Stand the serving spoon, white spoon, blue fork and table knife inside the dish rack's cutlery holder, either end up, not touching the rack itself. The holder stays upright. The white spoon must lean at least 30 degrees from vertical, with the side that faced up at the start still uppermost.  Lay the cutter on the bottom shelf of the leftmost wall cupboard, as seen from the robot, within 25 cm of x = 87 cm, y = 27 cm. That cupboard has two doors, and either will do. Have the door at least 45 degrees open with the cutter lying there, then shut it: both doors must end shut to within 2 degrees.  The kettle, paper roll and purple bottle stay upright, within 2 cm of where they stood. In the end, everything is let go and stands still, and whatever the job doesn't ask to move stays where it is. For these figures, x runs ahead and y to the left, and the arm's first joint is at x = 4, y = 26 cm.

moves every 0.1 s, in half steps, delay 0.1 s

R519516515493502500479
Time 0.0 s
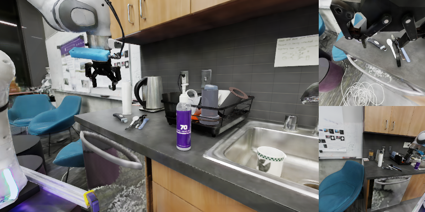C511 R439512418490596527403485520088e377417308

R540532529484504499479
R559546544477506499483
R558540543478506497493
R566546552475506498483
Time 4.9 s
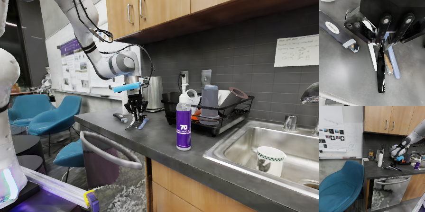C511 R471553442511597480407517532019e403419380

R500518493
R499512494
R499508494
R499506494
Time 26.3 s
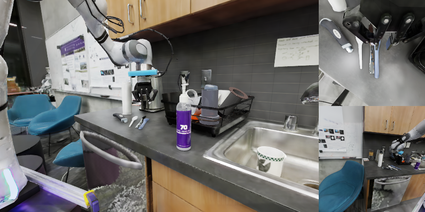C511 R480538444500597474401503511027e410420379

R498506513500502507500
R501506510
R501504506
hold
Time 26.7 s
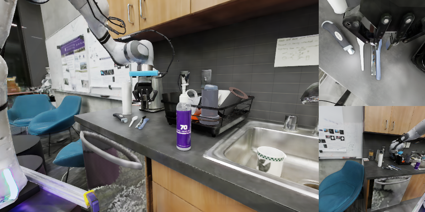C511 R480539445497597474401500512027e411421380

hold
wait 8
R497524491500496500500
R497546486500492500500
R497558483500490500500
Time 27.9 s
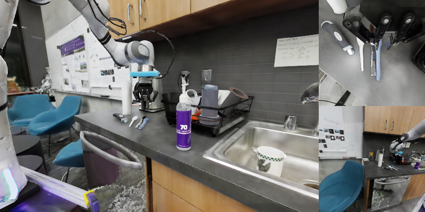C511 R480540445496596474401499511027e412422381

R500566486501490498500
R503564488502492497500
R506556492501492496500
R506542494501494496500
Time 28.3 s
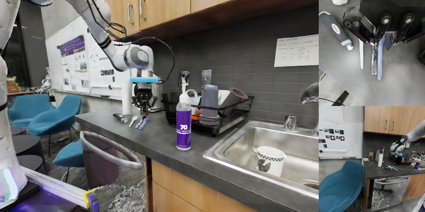C511 R479547443496596474400498508027e412423382

R508534496501496496500
R508530496
R509530494
R509528494
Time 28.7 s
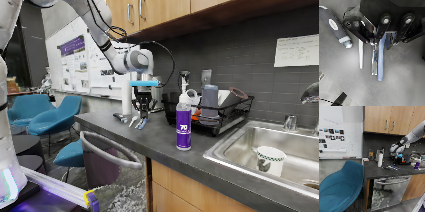C511 R478551442496596474400498507027e413424383

R509530494
R509532494
R508530496
R509526497
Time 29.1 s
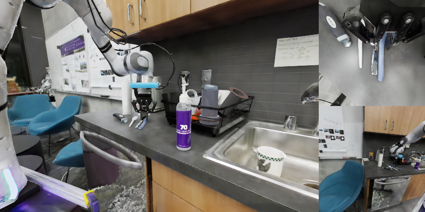C511 R478553442496596474400498507027e413424383

R508520498
R508516498
R508514498
R508514498
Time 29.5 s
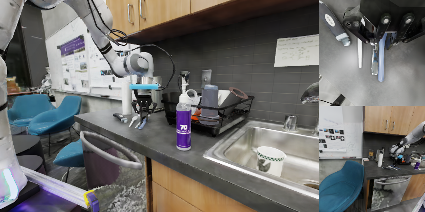C511 R478554441496596474400498507027e414425384

R509512497
R507510497
R505510496
R503510495
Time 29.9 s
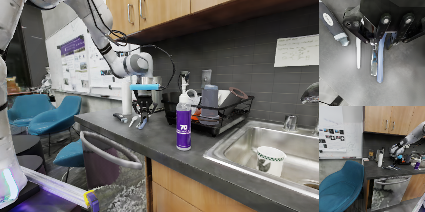C511 R479555442498597474400499506027e414425384

R501510496
R501510496
R501510496
R501510496
R501510496
R501510496
R501510496
R493508496
R487508498
R479506498
R472504498
R472504498
R472504498
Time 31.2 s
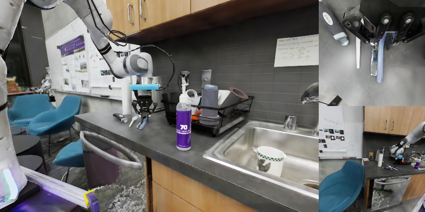C511 R479555442499597475400500505027e414425384

R479494498
R487484498
R496488499
R500490500
R504492501
R507494500
R507500500
R506504502
R506510502
R504510501
R504510501
R504510501
R504510501
R504510501
R504510501
R504510501
R506510502
R506510502
R504510501
R506510502
R504510501
R504510501
R499508502
R494508501
R489506502
R484506502
R477506502
R473504501
R473504501
R473504501
R476484501
R476464501
R476464501
R477466499
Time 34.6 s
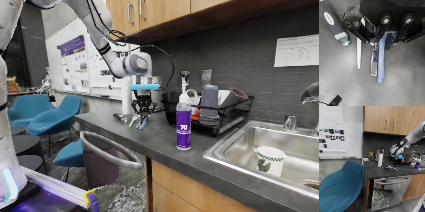C511 R479555442499597475400500504027e413424383

R478466497
R479468496
R480468494
R480468494
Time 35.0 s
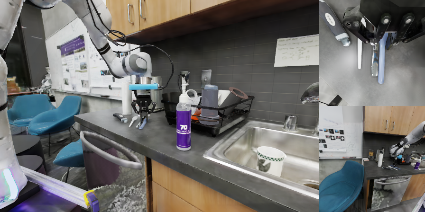C511 R478554443499597475400500504027e413424383

R483470496
R488478497
R492490497
R498500496
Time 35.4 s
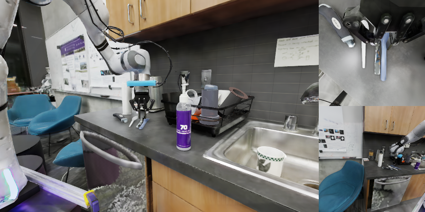C511 R476550442499597474400500506027e411422382

R501506498
R503506499
R503506502
R504504505
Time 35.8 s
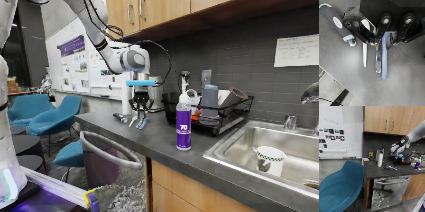C511 R475550441498596474400500506027e411422381

R504504505
R504504505
R504504505
R504504505
R504504505
R505504474
R505504446500502500500
R502504439
R497498421503502499500
R495492410
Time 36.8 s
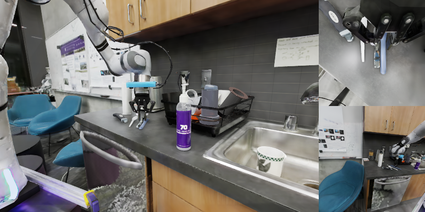C511 R477552436497596473400500509027e411421380

R494486419
R492484418503498499506
R492486425503498499506
R492488432503498499505
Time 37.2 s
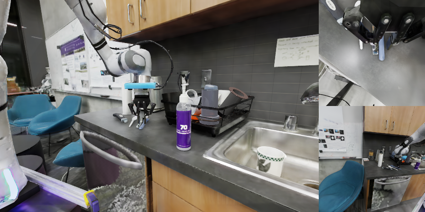C511 R477552426497596473401500511031e410419375

R492490440
R494500455
R497506469503494499500
R497510479503494499500
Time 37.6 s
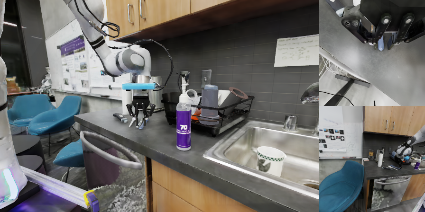C511 R476553419496596474401500513034e409417372

R498508484503494499500
R502510489503494499500
R504512491501494498500
R504516493500494500500
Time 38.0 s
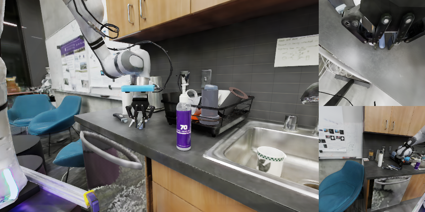C511 R476554418496597474401500513034e409417372

R504516493500494500500
R506512494500494500500
R506506494500494500500
R506504494
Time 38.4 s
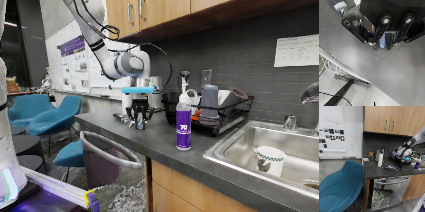C511 R476556418497597474401500513034e409417372

R506504494
R506504494
R506504494
R503504495
R501504496
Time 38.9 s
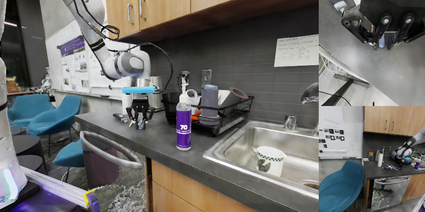C511 R476556418497597474401500511034e409417372

R499504497
R499504497
R499504497
R499504497
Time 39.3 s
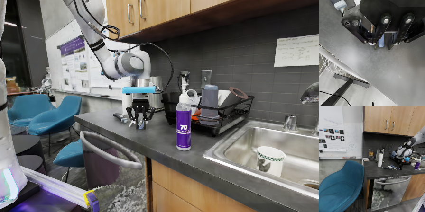C511 R477556418497597474401500510034e410417372

R499504497
R499504497
R498504496
R499504497
R498504496
R498504496500500500465
R498504496500500500465
R498504496500500500469
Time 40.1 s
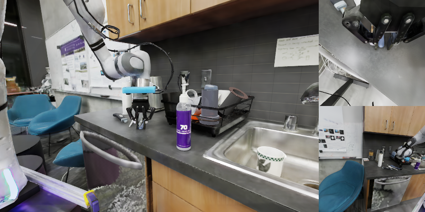C511 R477556418497597474401500510026e410417372

R499506494500500500479
R499506494500500500484
R499506494500500500484
R499506494500500500484
R499506494
R499506494
R499506494
R499506494
R501490496
R502476494
R510476485
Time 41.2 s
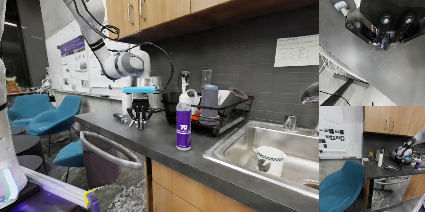C511 R477556418497597474400500510016e409417372

R514474478
R512486482
R507496486
R502496494
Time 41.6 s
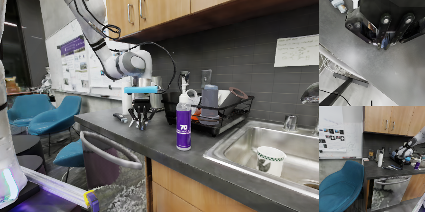C511 R479556415497597474400500510016e410417371

R498496499
R498496499500500500514
R498496499500500500514
R498496499500500500514
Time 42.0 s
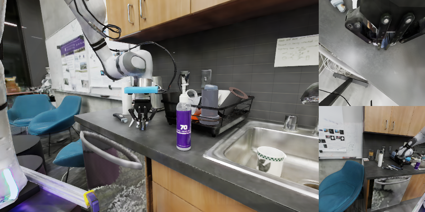C511 R479556415497597474400500510019e410417371

R498496499500500500506
R499496502
R499494502
R498494503
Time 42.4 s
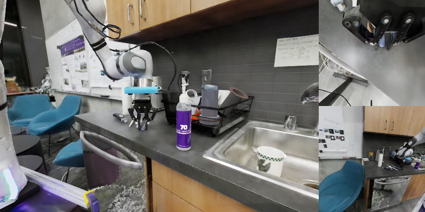C511 R479556414497597474401500510029e410417371

R498496503
R498496503
R499496502
R499496502
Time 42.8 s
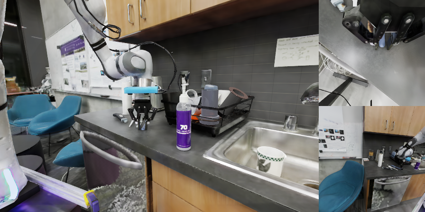C511 R479556415497597474400500510029e410417371

R488466518
R473436537
R472436563
R475446584
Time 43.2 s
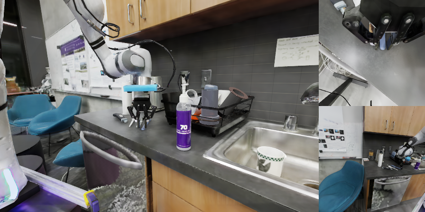C511 R478553417498597475400500508029e409416371

R480468598499502502500
R488488576
R492500577498506503500
R495506583497506505500
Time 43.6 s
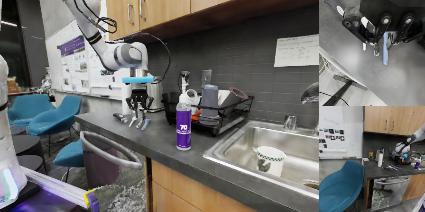C511 R475546429500597476400502505029e406416371

R497508592497506505500
R496508582495506504500
R498510575495506504500
R497510565495506504500
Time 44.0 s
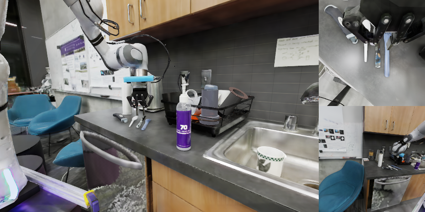C511 R475545439501597476400502505029e408418376

R498510561497508505500
R497508555497508505500
R497508548497508505500
R494508542497506505500
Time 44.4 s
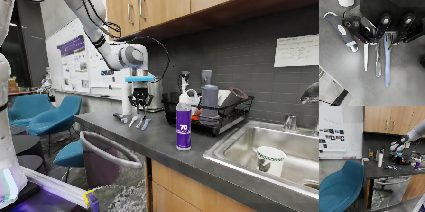C511 R475545446501597476400502504029e409421380

R494510537497506505500
R494510534497508505500
R492510533497508505500
R492508533497508505500
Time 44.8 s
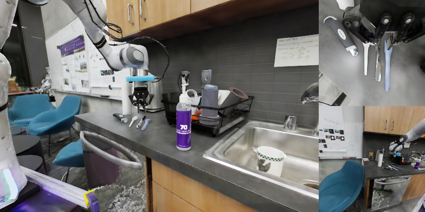C511 R475545450501597475400502504029e409422383

R493508529497508505500
R492510523497508505500
R493510517497508505500
R493510514497508505500
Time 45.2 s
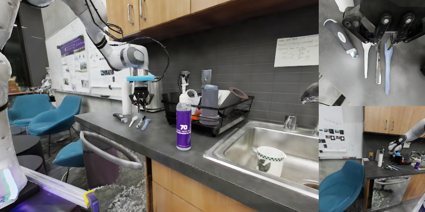C511 R475545452501597475400502504029e410423384

R491510513497508505500
R494510513499506504500
R497508508
R501504503
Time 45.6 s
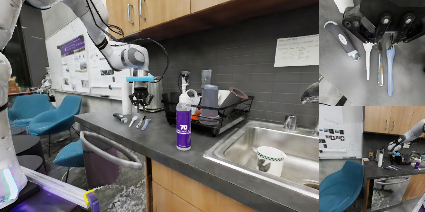C511 R474546453498597474400500506029e410424386

hold
R502498497
R501496498
hold
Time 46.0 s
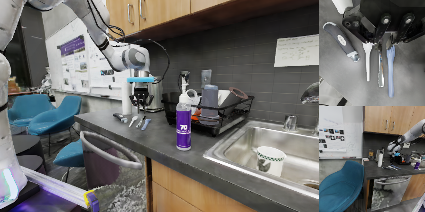C511 R474546454498597474400499507029e411425386

hold
R497498498
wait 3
R497514491
R494526484
R494538479
R497534483
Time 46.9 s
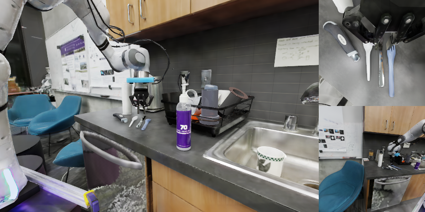C511 R473547453497596474400499508029e411425386

R499536487
R501534491
R503534492
R503530495
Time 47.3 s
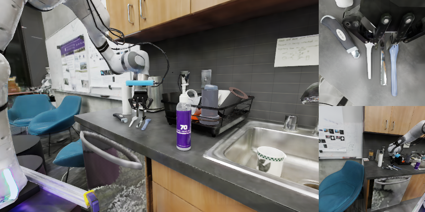C511 R473551451496596473400498508029e412425386

R505530496
R505530496
R505530496
R505528496
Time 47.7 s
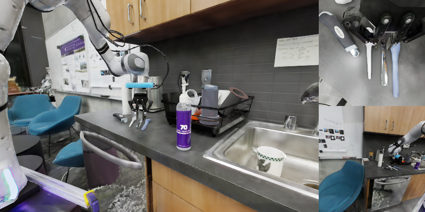C511 R472553450496596473400498508029e412426387

R507522497
R506516499
R506514499
R504512501
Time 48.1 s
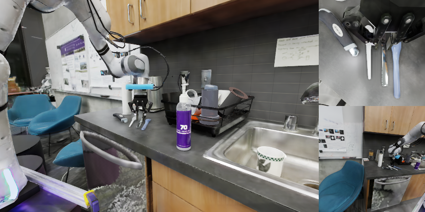C511 R472555449496596473400498508029e412426387

R504512501
R506510499
R504508498
R504504498
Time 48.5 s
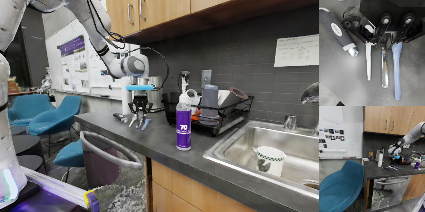C511 R473556450497597474400499508029e412426387

R504504498
R504504498
R502504497
R501504498
